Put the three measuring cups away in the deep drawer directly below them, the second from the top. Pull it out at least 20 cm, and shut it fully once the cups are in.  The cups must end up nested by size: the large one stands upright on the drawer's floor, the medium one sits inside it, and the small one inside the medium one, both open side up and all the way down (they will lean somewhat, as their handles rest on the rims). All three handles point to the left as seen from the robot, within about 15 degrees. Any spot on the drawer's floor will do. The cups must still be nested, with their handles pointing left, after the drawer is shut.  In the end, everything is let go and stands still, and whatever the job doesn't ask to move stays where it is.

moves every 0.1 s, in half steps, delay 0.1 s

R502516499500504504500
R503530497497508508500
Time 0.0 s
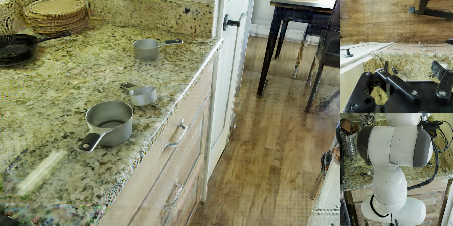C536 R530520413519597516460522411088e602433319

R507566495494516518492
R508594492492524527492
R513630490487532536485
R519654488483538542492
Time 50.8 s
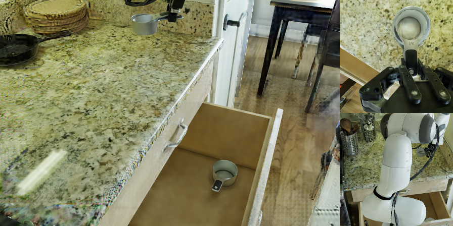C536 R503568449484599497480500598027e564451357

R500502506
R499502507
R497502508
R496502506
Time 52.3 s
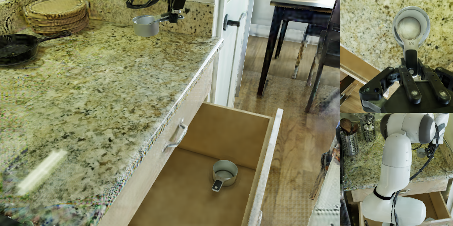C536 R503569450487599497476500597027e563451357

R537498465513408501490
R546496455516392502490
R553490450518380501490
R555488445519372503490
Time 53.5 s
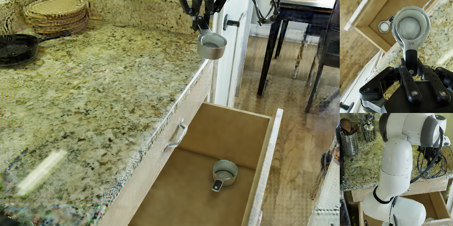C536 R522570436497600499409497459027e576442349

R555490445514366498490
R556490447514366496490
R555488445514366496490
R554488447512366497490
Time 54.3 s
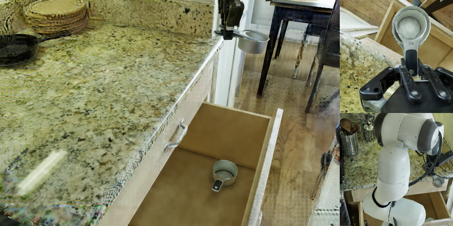C536 R538570424503600502518502402027e586436339

R552498453507374497490
R549506456507380497490
R539546462506402498490
R527586467506418500490
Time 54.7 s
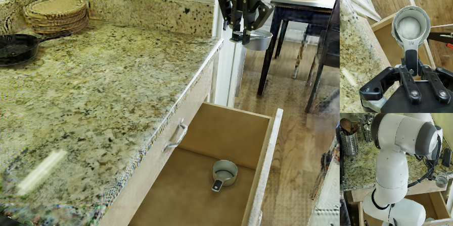C536 R545571418505600504571499430027e589435335

R513630475505446502490
R504664483503466503490
R500686494502480504490
R496696500500488504490
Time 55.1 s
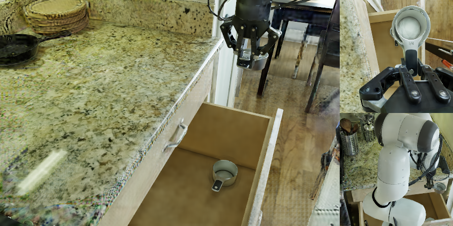C536 R549587414504600506587499450027e584438342

R493700503500492504490
R491698510500494504490
R489696515499496507490
R489696515499498507490
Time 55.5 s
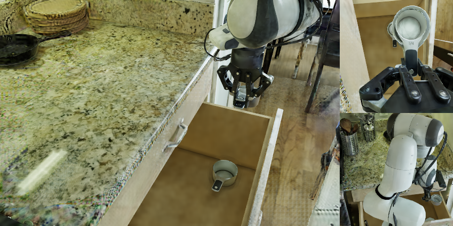C536 R549615413505600504588498453027e570452363

R487696516498498510490
R487696516498498510490
R483694516496496510490
R481692517496496512490
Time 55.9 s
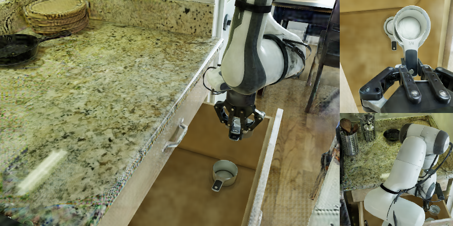C536 R550642413504600499588496453027e563474381

R472670520496496512490
R462648522499498513490
R456608525501498513490
R455576523502498510490
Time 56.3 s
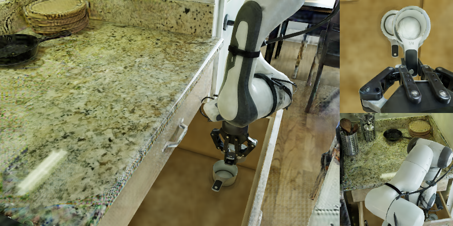C536 R549667414502600495589496454027e563497391

R462542518502500510490
R472518511501500508490
R483502505500500506490
R487494501
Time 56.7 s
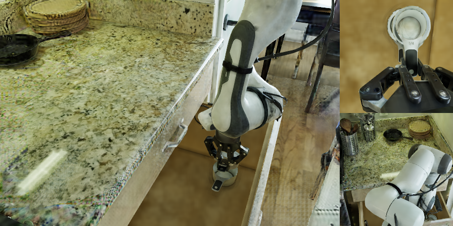C536 R545675416500600496589498454027e563506393

R490492498
R491492495
R493494494
R496494495
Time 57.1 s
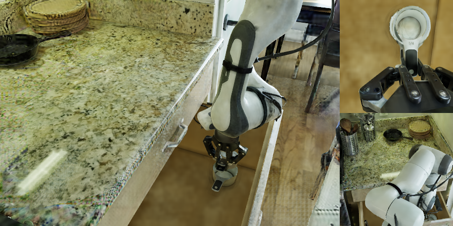C536 R544675417499600495589499454027e564506394

R498494496
R501494497
R501494497
R501494497
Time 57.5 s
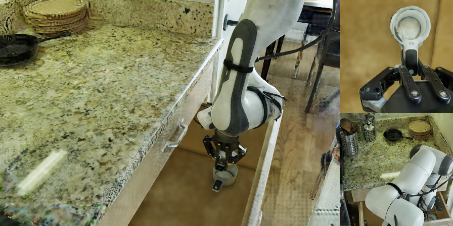C536 R543675416498600495589500454027e565506394

R501494497
R500494500
R500494500
R499494503
R501496502
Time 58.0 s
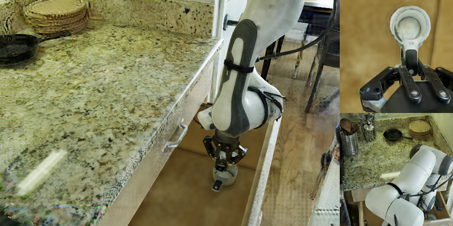C536 R543675416498600495589500454027e565506394

hold
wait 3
R501520502
R500536504502498499490
R500562506
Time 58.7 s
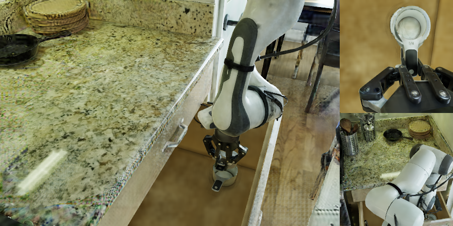C536 R543674416498600495589500454027e565506394

R500588506
R499596509
R500594511
R499580513
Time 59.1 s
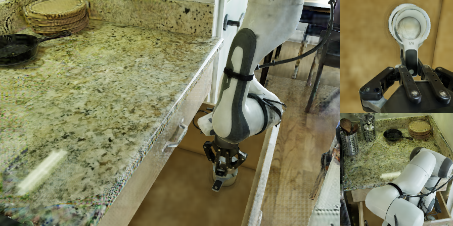C536 R544681415498600495589499455027e565512394

R497568514
R495552515
R496540512
R496532512
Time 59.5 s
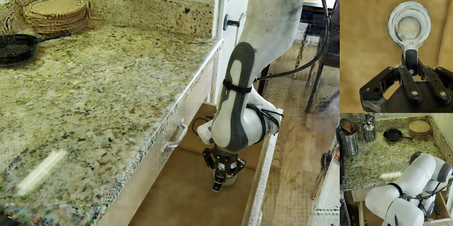C536 R544687415498600495590500456027e565518394

R498526510
R499524509502500499517
R500524506502500499517
R500522504502502499517
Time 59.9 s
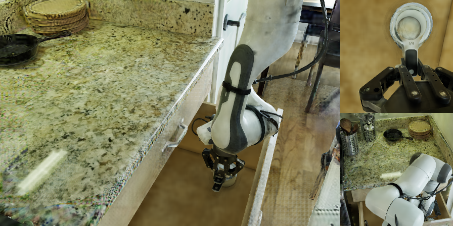C536 R543688416497600495590500456030e565520394

R501518502499502498510
R501512502
R500506500
hold
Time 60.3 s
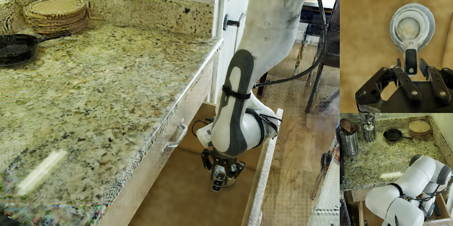C536 R543691417497600496589501455044e565523394

R501496497
R501496497
R503496497
R504494498
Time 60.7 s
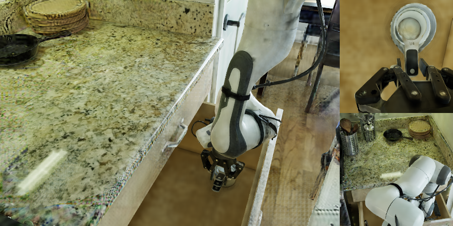C536 R543691417497600496589500455044e565523394

R504478498
R502462499
R504422498
R508386492500500500500
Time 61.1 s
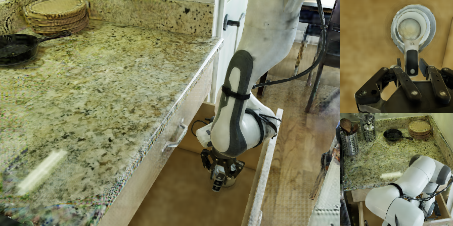C536 R543690418498600496589500455044e565521394

R524350486503500497500
R540324477507500495500
R549308482505500496485
R549302488502500499485
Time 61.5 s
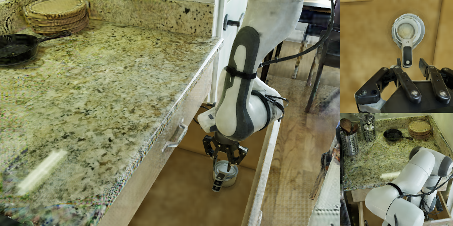C536 R545675419499600498589500455042e565507394

R545304499498500501473
R546308507494500502484
R544330506493502503476
R536350503492500506485
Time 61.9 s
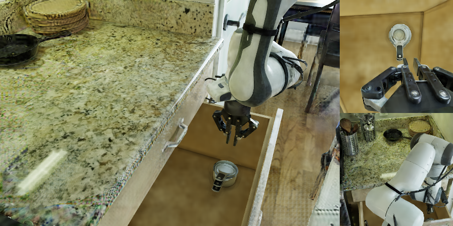C536 R551650423500600499589499455016e571484390

R526386494493498505486
R517414489493496505493e547424463
R508446484495494504500e523452473
R500468478497494503500
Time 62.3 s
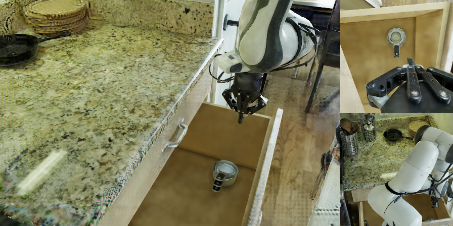C536 R555635425500600497588499453000e581470386

R495480478497496503500
R497486482
R496486486
R495486489
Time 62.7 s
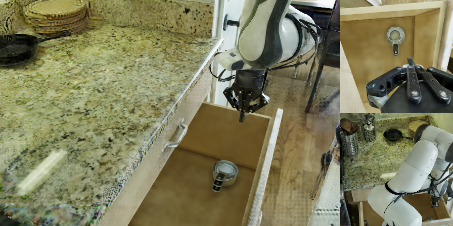C536 R555634424499600496589499454000e581468385

R496486491
R500488494
R501490497
R502496499
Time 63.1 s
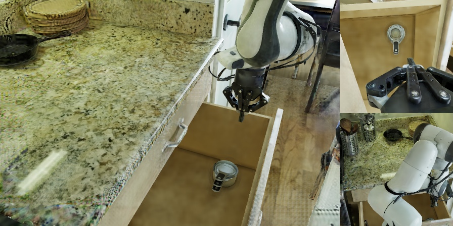C536 R554632423498600496589499455000e581467384

hold
hold
hold
hold
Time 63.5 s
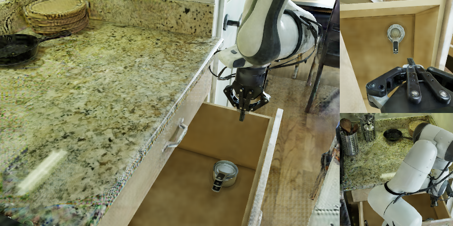C536 R555631423498600496589500455000e581466383

hold
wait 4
R519504494497500499500
R538506488497500497500
R582506473491500495500
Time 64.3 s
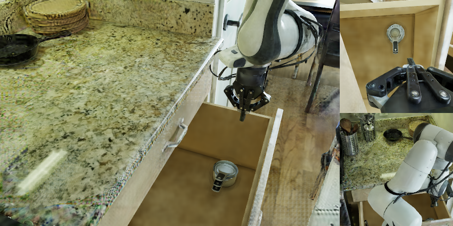C536 R556632422498600495589499455000e582466384

R617506458489500494500
R644504449488500492500
R655500447487498490500
R629512455491498495500
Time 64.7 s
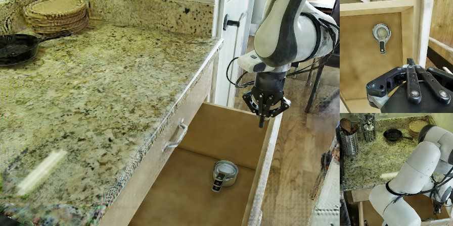C536 R571634417501599489589494454000e589466385

R599524463496496500500
R556548479500496506500
R524574490505496513500
R495576504506502515500
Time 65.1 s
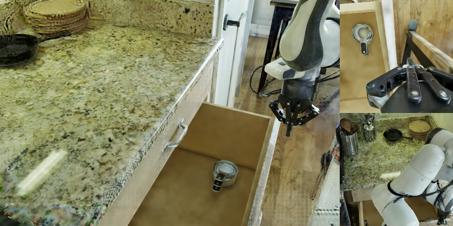C536 R586637411501599485588492454000e597468387

R473570513504506516500
R459552526504512514500
R452534535502516510500
R443520541504530509500
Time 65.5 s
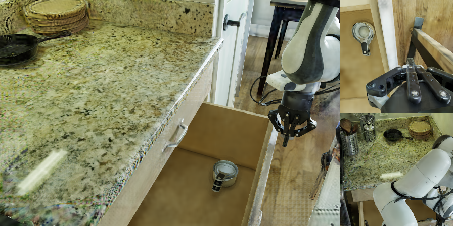C536 R584645410494599484587498451000e602475391

R434514540502542510500
R413512547501562513500
R390512558502576516500
R374512567501586519500
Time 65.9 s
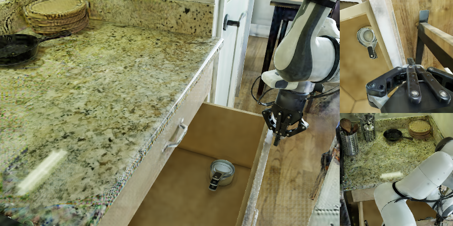C536 R578646412487598484576499435000e605478392

R365514575500592522500
R362514579497596525500
R367514581494598526500
R373516581488602529500
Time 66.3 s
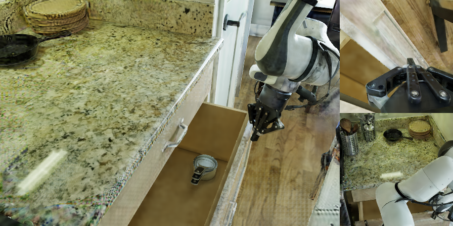C536 R562646418473596489541501409000e609483394

R381518578483604533500
R385520573478602535500
R391522571476598536500
R401522565474586532500
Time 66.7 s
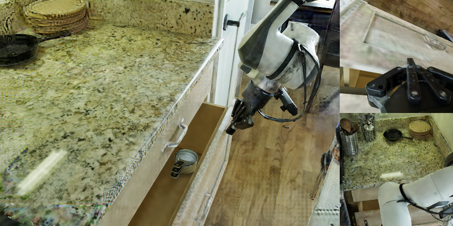C536 R545646425455589496496493400000e616493396

R412522558475576530500
R422522552482556520500
R430522546488540514500
R441520540494526507500
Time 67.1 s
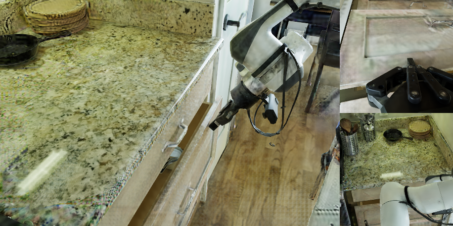C536 R534647431443582502466479408000e623505397

R445518534496516502500
R452518531499512498500
R455518527498510496500
R465516521500508496500
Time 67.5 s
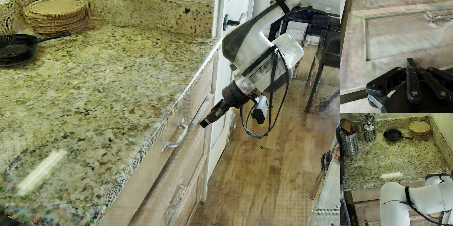C536 R527647435440580504462476411000e621509398

R475516517500508496500
R484516513500508496500
R488516512498506496500
R488516512498506496500
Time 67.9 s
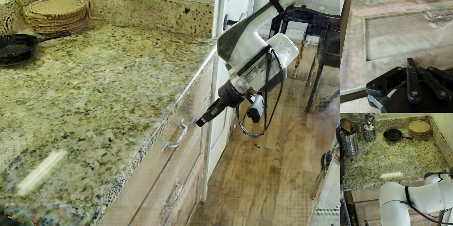C536 R525647435440580504461476411000e619509399

R488516512500506496500
R488516512501506497500
R487514510
R487512510
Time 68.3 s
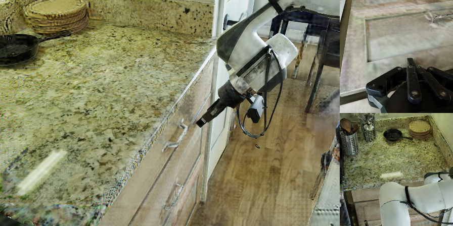C536 R525648436441581504460475412000e618510399

R486508508
R486504508
R485502506
R485502506
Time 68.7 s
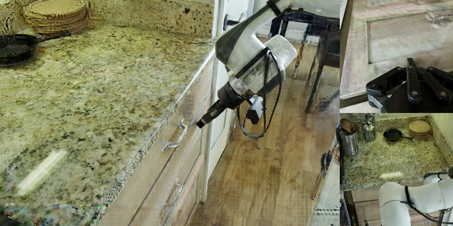C536 R525649436442581505459476412000e617510399

R485502506
R485502506
R485502506
R485502506
R485502506
R485502506
R498494501500500500514
R509488496500500500509
R536472483500500500527
R562456466501500502518
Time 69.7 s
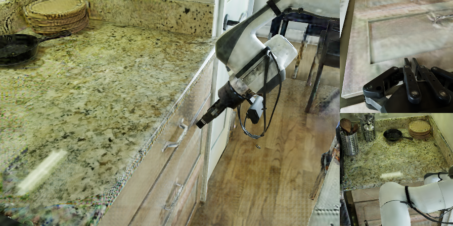C536 R526649437442581506458476412012e618510399

R583444455500498500534
R601438445500496500524
R594444446501494497521
R578452448501492497511
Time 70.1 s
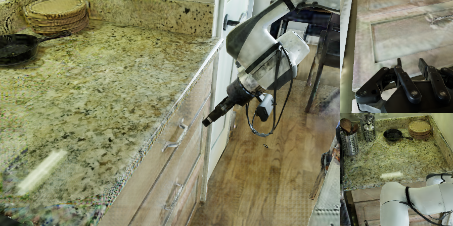C536 R533644436441581507456475414044e625507397

R554464452501490497507
R534474458501490497500
R524482464501490497500
R521486467501490497500
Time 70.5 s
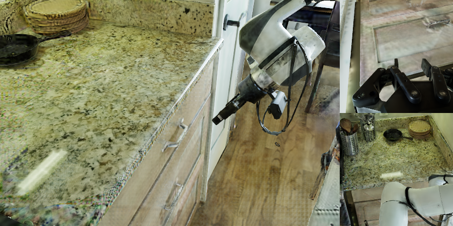C536 R538641433441581507455475414053e630503394

R523486471501490497500
R523488473501490497500
R524488475501492497500
R521492478499494498500
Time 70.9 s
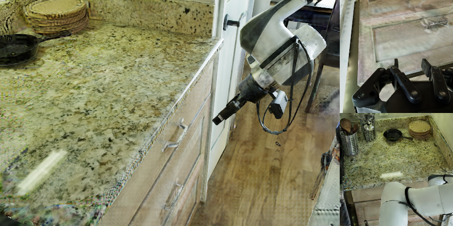C536 R539640432441581507457476413053e631502393

R514498486
R506500493
hold
R494502502
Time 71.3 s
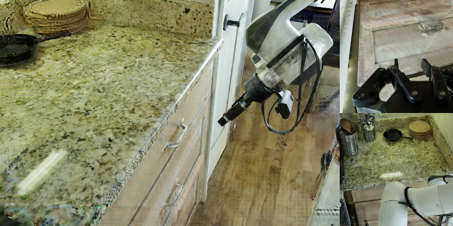C536 R542639429442581506458476412053e632499392

R494504502
R495504504
R496504506
R496504506
R496504506
R496504506
R497504503
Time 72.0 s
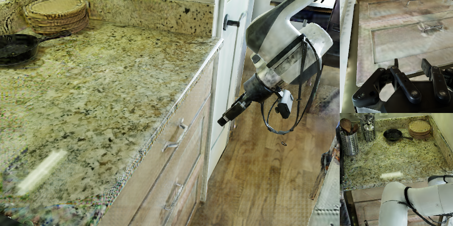C536 R541638429442581505459476412053e632499392

R497504503
R498504501
hold
hold
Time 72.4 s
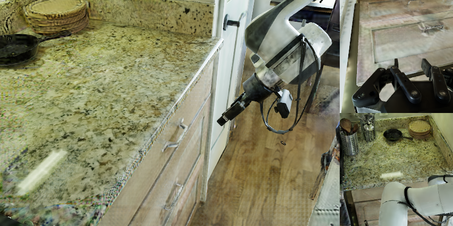C536 R541639430442581505459476412053e632499393

hold
hold
hold
hold
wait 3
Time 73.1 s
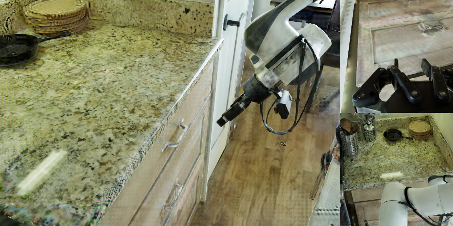C536 R541639429442581505459476412053e632500393

hold
hold
hold
hold
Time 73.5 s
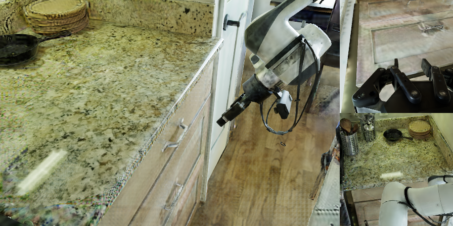C536 R541639430442581505459476412053e632500393

done
